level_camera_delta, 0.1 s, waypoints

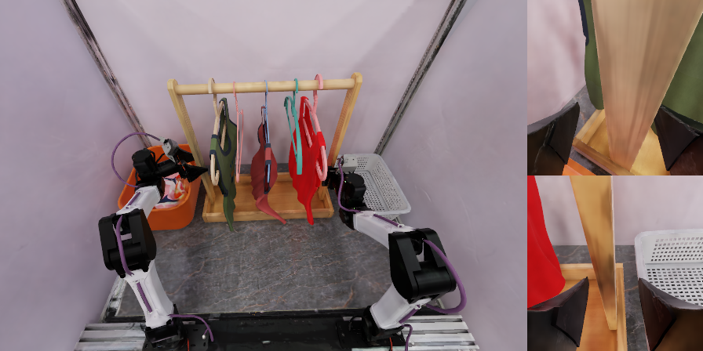R 266 647 586, -3 7 100, 100 0 3, 55. L -263 596 598, 85 0 53, 53 0 -85, 80. Camera 848, -1 75 66, 100 2 0

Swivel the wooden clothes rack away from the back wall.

R498507510497501500497 L519506502497505500499
